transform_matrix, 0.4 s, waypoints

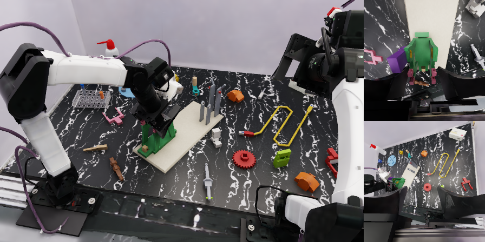R 238 -266 330, 83 18 -52, 2 -95 -30, 89. L 249 101 95, 34 -19 -92, -51 -86 -1, 83. Camera -351 -97 716, 71 13 -69, 18 -98 0
right matrix: 0.551 0.021 0.834 0.238 -0.242 -0.953 0.184 -0.266 0.799 -0.303 -0.520 0.330; gripper: 0.089
left matrix: 0.792 -0.507 0.342 0.249 -0.471 -0.862 -0.186 0.101 0.389 -0.014 -0.921 0.095; gripper: 0.083

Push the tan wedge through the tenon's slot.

right matrix: 0.550 0.021 0.835 0.238 -0.242 -0.953 0.184 -0.266 0.799 -0.303 -0.519 0.330
left matrix: 0.804 -0.505 0.313 0.236 -0.478 -0.863 -0.165 0.110 0.353 -0.016 -0.935 0.133; gripper: 0.084
